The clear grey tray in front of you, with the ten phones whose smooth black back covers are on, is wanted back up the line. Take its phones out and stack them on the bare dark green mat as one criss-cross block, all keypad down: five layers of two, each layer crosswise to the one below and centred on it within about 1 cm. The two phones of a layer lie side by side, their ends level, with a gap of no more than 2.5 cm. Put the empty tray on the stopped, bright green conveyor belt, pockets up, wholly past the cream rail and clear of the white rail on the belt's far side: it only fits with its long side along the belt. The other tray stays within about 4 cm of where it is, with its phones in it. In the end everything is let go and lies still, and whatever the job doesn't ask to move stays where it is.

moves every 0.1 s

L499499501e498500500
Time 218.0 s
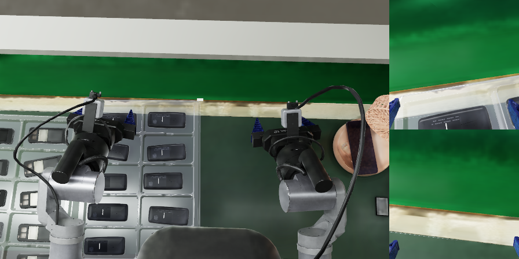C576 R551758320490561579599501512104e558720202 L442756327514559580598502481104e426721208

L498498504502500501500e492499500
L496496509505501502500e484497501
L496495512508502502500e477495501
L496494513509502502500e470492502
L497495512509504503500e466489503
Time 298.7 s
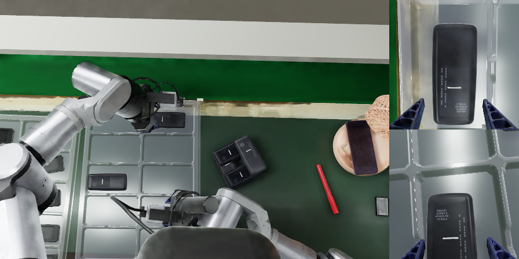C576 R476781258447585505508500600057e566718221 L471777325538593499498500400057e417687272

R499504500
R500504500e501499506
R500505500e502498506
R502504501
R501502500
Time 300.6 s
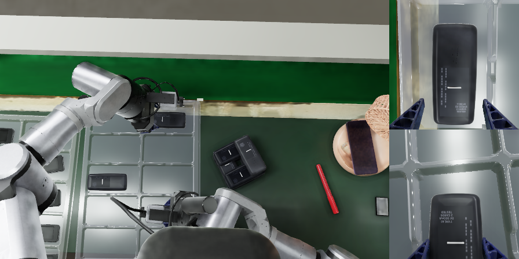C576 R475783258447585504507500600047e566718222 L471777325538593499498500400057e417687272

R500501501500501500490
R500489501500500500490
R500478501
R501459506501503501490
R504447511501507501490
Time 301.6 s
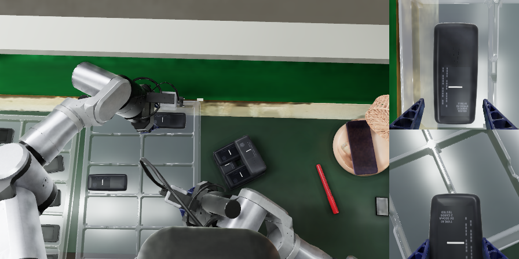C576 R490767267453586521541500591047e572717217 L471777325538593499498500400057e417687272

R526496522501519501490
R527497521501519501490
R527497522501519501490
R527497522501519501490
R527496523501519501490
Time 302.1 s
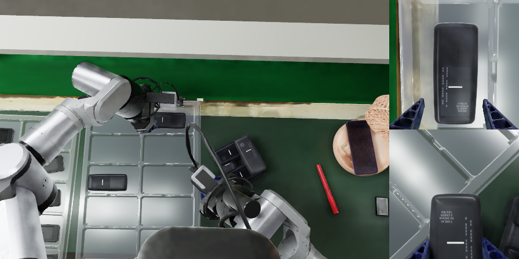C576 R506767277463586536570500572047e574716209 L471777325538593499498500400057e417687272

R514496514501511501490
R512496512501510501490
R514496514501512501490
R516496515502512501490
R508497510501507501490
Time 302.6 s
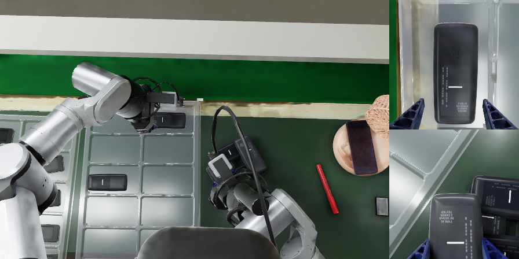C576 R514767282471585543582500557047e574716206 L471777325538593499498500400057e417687272

R506497508501505501490
R507496509501506501490
R507497509501506501490
R505497508501505501490
R505497507501505501490
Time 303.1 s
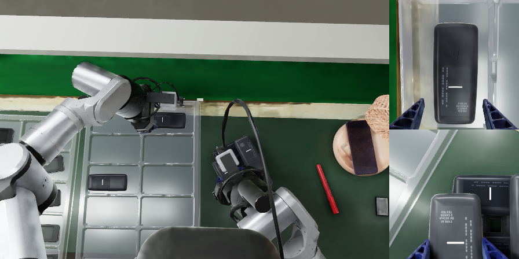C576 R518767284474585546587500549047e573716205 L471777325538593499498500400057e417687272

R504497507501504501490
R504497507501504500490
R505497507501505500490
R502497506501503501490
R500497504
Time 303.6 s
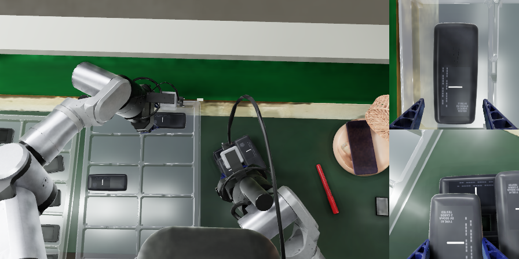C576 R520767286477585547590499544047e572717205 L471777325538593499498500400057e417687272

R499497503
R499497503
R499497503
R499497503
R498497502
R499498501
hold
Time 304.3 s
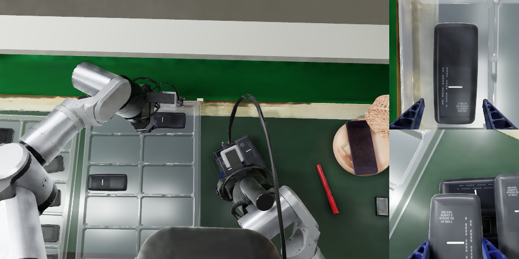C576 R520766287477585548590500544047e572717205 L471777325538593499498500400057e418687272

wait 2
R497506510500498500490 L506506499500501500500
R495512520500496500490 L511511499
R497513517 L509513500
R498513509 L502512501
R498512502 L499509500
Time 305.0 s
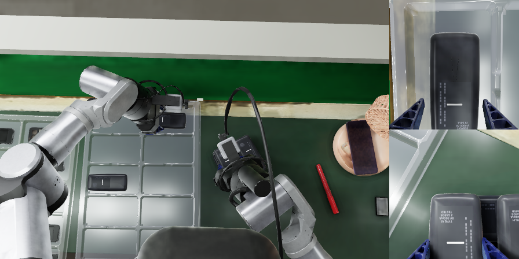C576 R518772293475585547588500547047e571717210 L474782325538593499497500400057e422689272

R499509500 L500506500
R500505499500500500514 L500504500500501501479
R500503499500500500511 L500502500500501500479
R500491499500499500506 L500501500500500500489
R500480499 L500501500500500500490
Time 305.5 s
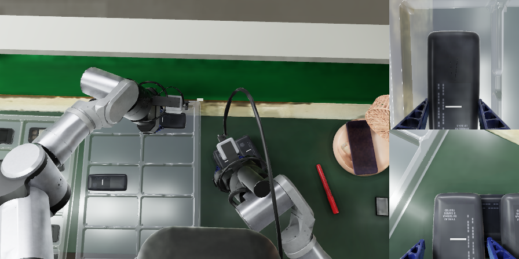C576 R518771292475585547588500547057e572717209 L474783324538593499496500400047e423689272

R516474494500498499500 L501490500500500500490
R532474486500496499500 L501480500500500500490
R538483483500496499500 L503471500
R535492484501497500500 L506467499501500500490
R533496484500497500500 L507465498
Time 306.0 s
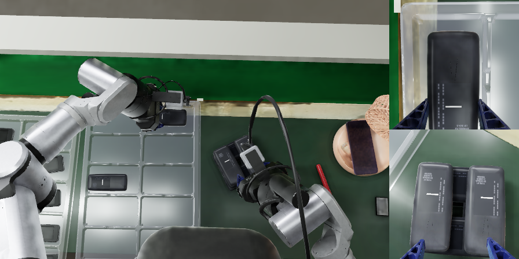C576 R532762285471584545585501553057e584710202 L475772324537593499498500400047e417685273

R522498490 L505478498
R522497491500498499500 L512485493500498500490
R527496486500496499500 L519486486500495500490
R535496484500497499500 L523484483501496499490
R522497490 L514490489
